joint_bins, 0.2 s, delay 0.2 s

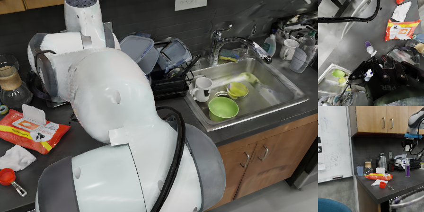R joints -1 -24 -1 -134 2 126 40, 497 -7 292, 27 4 -96, 65 73 21, 45. Camera -219 35 881, 67 -26 -70, -35 -94 2

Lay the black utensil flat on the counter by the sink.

128 127 114 126 133 134 103 135
